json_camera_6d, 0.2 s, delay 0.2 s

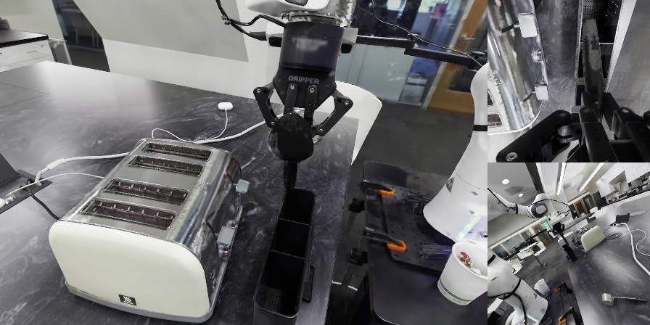R 70 -16 393, -11 94 33, 96 19 -23, 17. Camera 464, 4 -82 -57
{"arm": {"position": [0.070, -0.016, 0.393], "rotation": [0.275, -0.291, 0.916, 0.955, 0.191, -0.227], "gripper": 0.017}}

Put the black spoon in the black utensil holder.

{"arm": {"position": [0.071, 0.003, 0.339], "rotation": [0.258, -0.182, 0.949, 0.956, 0.188, -0.224], "gripper": 0.000}}
